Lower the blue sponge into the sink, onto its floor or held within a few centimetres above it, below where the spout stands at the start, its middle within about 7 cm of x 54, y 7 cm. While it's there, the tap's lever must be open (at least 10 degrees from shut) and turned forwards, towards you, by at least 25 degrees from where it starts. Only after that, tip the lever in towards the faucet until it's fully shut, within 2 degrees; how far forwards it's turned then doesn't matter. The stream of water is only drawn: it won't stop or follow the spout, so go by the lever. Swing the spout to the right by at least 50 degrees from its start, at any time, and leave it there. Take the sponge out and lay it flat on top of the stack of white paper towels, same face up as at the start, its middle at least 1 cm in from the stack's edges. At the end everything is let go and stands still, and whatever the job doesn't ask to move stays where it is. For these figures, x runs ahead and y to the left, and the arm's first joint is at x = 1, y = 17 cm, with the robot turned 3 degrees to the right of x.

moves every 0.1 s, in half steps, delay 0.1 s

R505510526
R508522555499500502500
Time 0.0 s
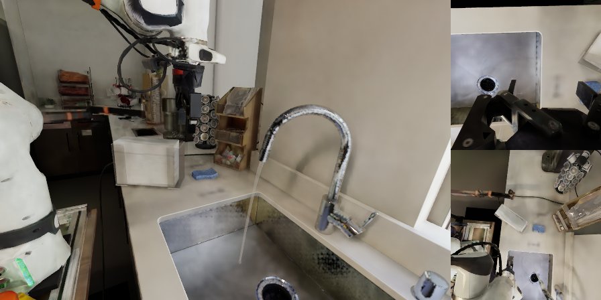C518 R477537386496600504456495589088e374451331

R511524564
R514536579500502503500
R521542587
R524546592502504504500
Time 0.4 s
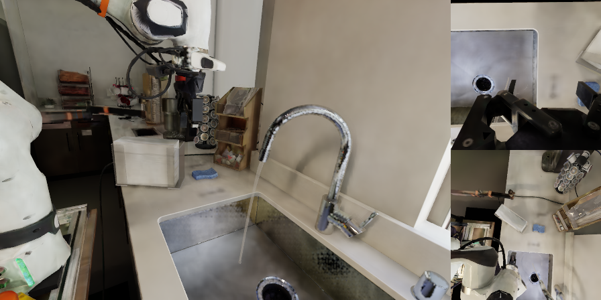C518 R477542393495600503455495589088e378450333

R522534573
R521538574
R523540578500506503500
R522546588502506501500
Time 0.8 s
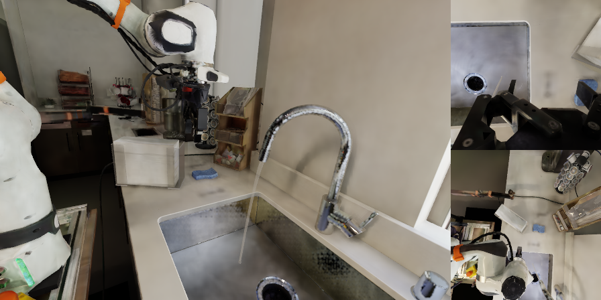C518 R479548402494600502455495589088e386448338

R518536572
R518538575
R520540579500504503500
R521544590
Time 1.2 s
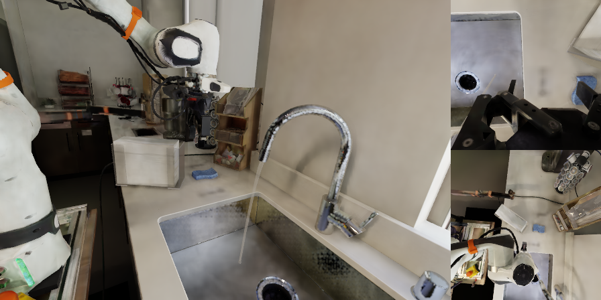C518 R481555411494600502456495590088e394448344

R518534575
R517538579500506503500
R520540582499506502500
R520544592500506500500
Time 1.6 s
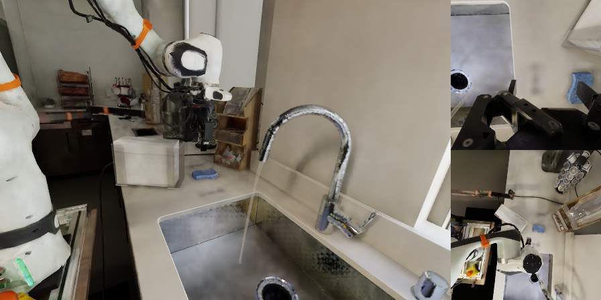C518 R482561421492600501457495590088e402448350

R518536575
R519538576498504499500
R523538578
R524542587496504499500
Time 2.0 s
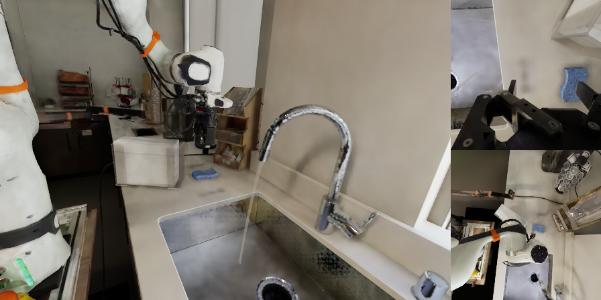C518 R483567431491600502458495591088e410450356

R522534570
R522536576496504499500
R524538580495504496500
R524542590495504496500
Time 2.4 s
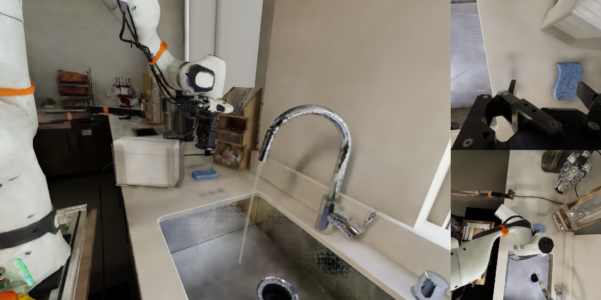C518 R484572441491600501459496591088e417453362

R519534573
R519542576
R521546577497504498500
R522554583497504498500
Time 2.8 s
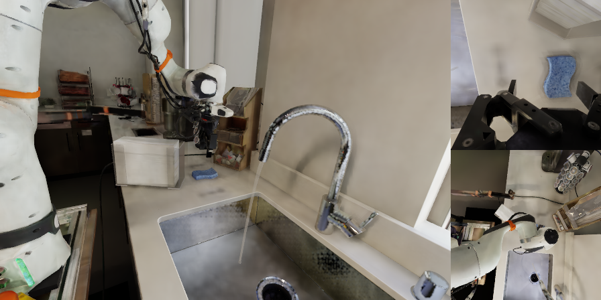C518 R485578451491600499460497592088e424457369

R520542569497504498500
R518548565
R517548556
R518548552498504496500
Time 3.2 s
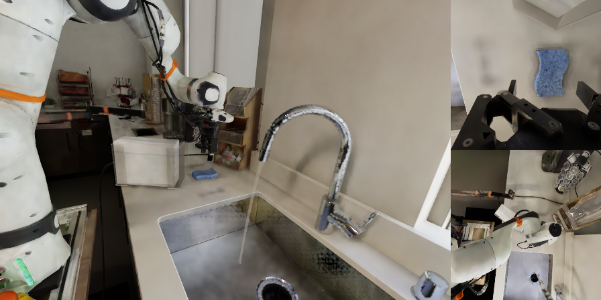C518 R486585460490599498461498592088e430463375

R517546546498504496500
R515538539
R515532532
R516526525
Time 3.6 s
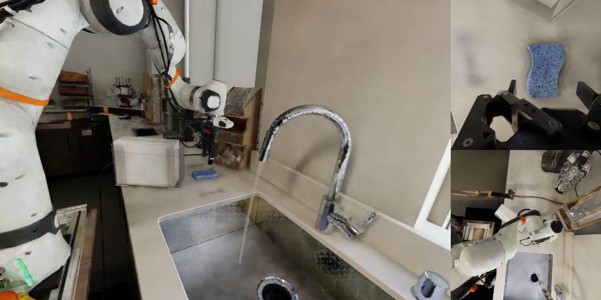C518 R486591465490599498462498592088e433467380

R514520521
R514518518496502495500
R515518517496502495500
R513518515496502495500
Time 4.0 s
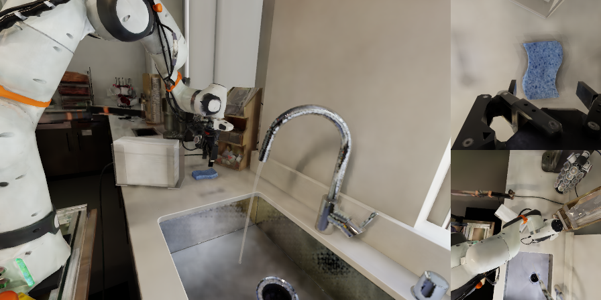C518 R486595467490599498462498592088e435470382

R515518514
R514514511
R514508508
R515504507
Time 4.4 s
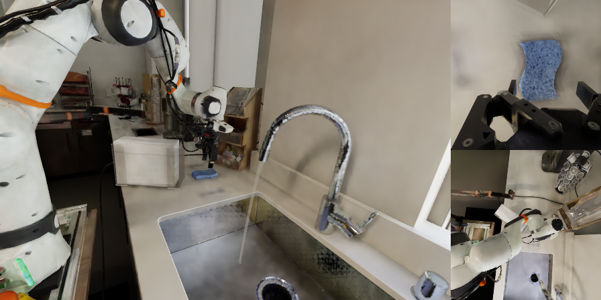C518 R486597469489599497462499592088e436471384

R515500507
R514500505
R515500504
R510502503
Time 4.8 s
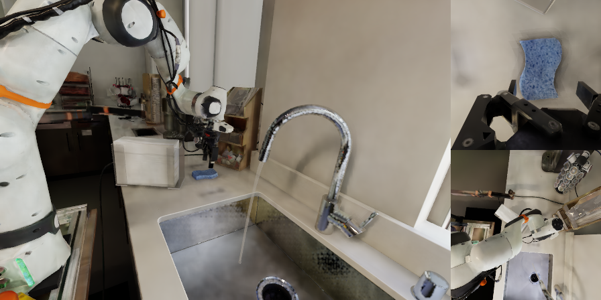C518 R487597469490599497462499593088e436472384

R508502503
R503502502
hold
hold
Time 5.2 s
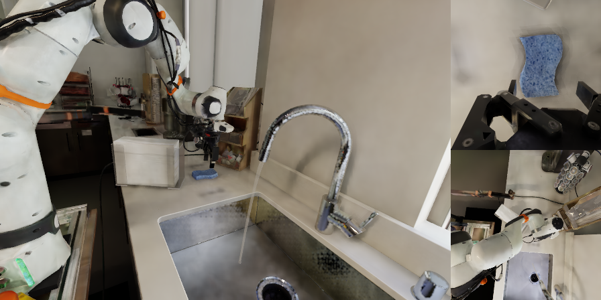C518 R488597469492600496463500593088e436472385

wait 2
R501516496
R502530494
R502542491
R502544491
R500538490
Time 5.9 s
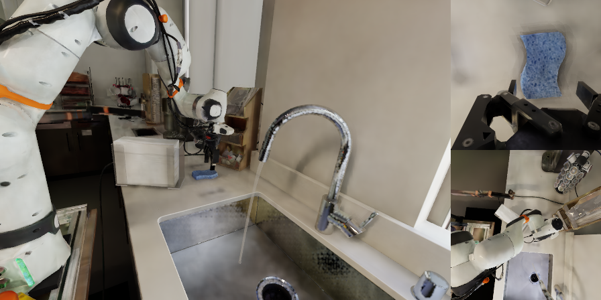C518 R489601469492600496463500593088e437474386

R499528492
R499522492
R499518492
R497518490
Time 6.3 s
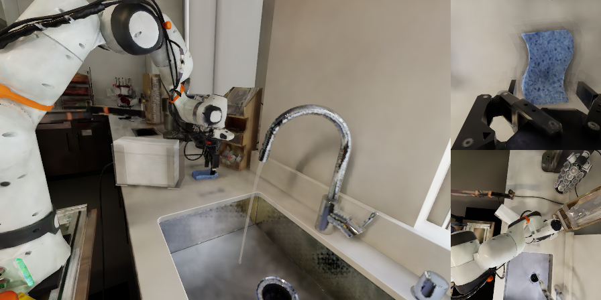C518 R489605469492600496463500593088e439476387

R497518490
R496514492
R496508492
R495504494
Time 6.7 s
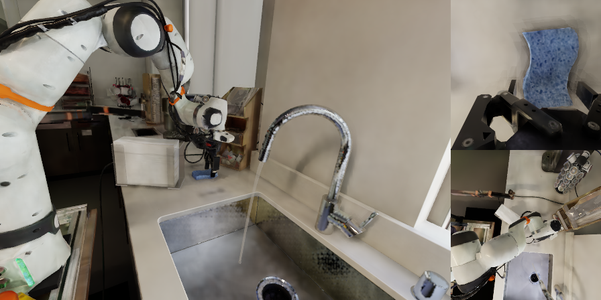C518 R489608468492600496463500593088e439477387

R495500494
R495500494
R495500494
R495500494
R496498495
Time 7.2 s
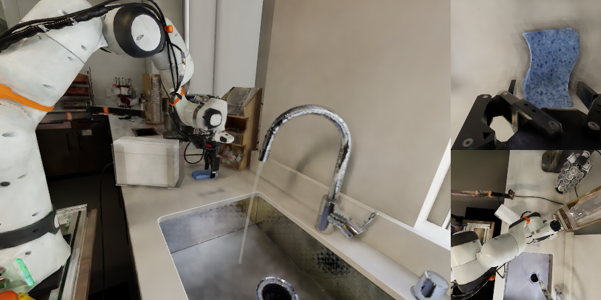C518 R489608468492600496463500593088e439477387

R498496496
R500494497
R500494497
R500494497
R500494497
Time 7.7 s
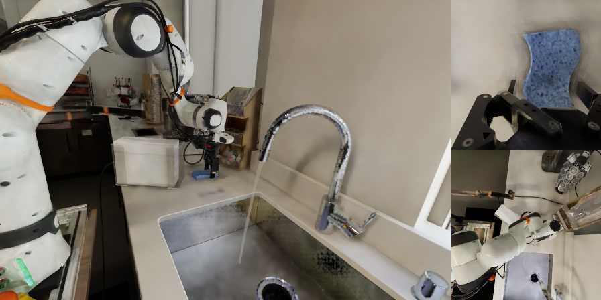C518 R489609468492600496463500593088e439477387

R500496497
hold
hold
hold
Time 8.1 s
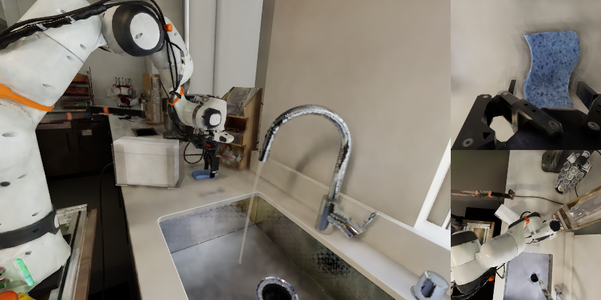C518 R489608468492600496463500593088e439476387

hold
hold
R500500500502500501460
R500500500502500501460
R500500500502500501460
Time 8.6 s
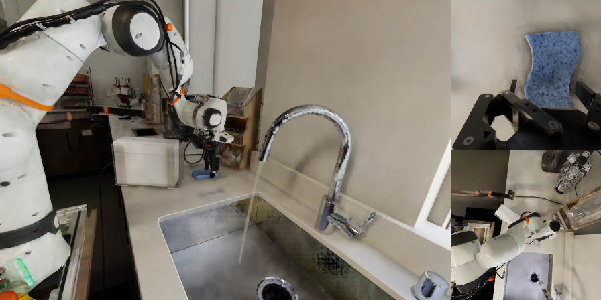C518 R489608467492600496462500593080e439476387

R499500502502500501460
R498500503502500501460
R496502502502500501460
R496502502502500501460
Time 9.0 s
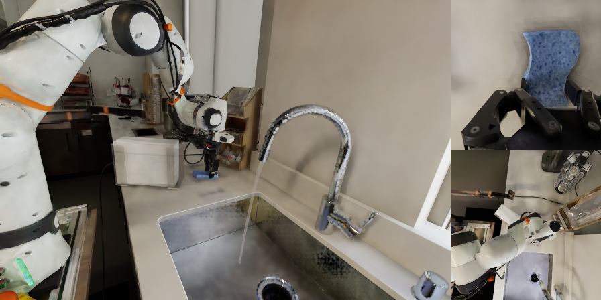C518 R489608467492600496462500593061e439476387

R496502502500500500460
R496500502
R496500502
R496500502
R496500502
R496478495502512504490
R498456486504522508490
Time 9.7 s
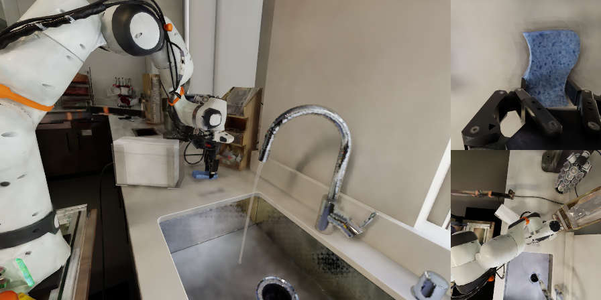C518 R489608467492600497462500593061e439476386

R501436453506536512490
R504422420507546513490
R503432396505544514490
R500446386504540511490
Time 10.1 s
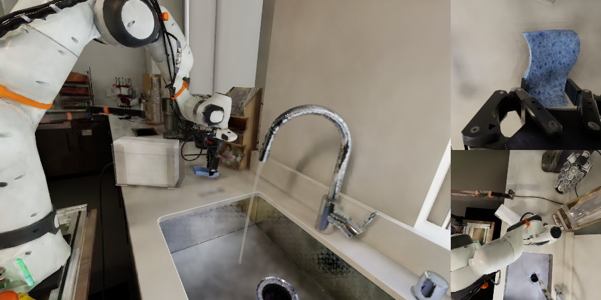C518 R491601462487599503476494597061e438471381

R495460389503534510490
R489474423502524507490
R492482428505520504490
R498488428508520503490
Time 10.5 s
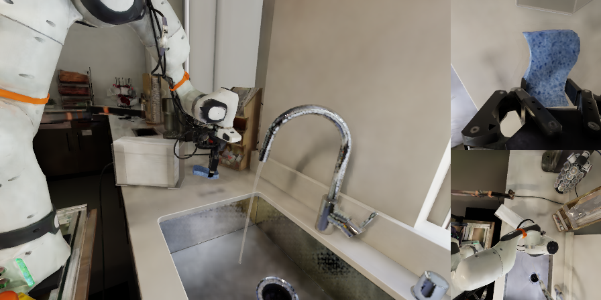C518 R491596447483598506492493599061e434464372

R502490416509520502490
R506490431507516501490
R508488428507516501490
R509488426507516501490
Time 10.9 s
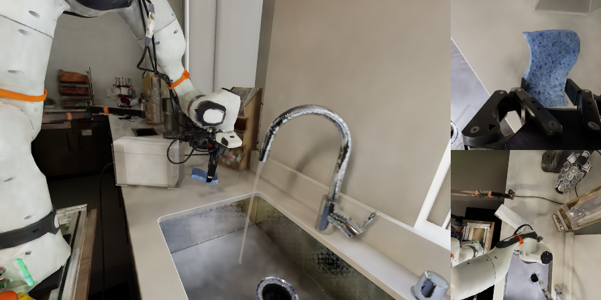C518 R491596435482598511502490599061e431460366

R512490416508518499490
R514490433507514498490
R517494429507516498490
R519496426508518496490
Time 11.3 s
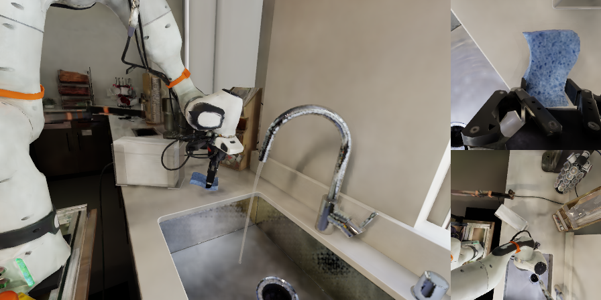C518 R493596424483597515510487599061e429457362

R524498417508520496490
R519498434507516498490
R524502433508516496490
R529506434506518495490
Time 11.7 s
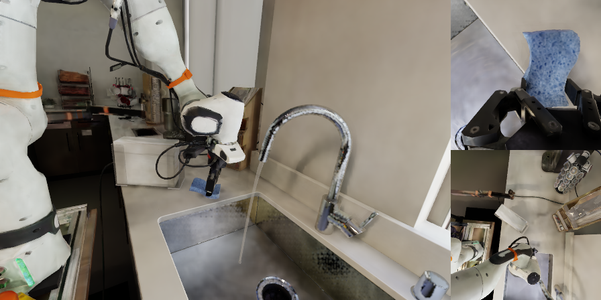C518 R495598413485597519518484597061e427456358

R533512425508522493490
R528508441506516495490
R533516442506518495490
R539522444505518494490
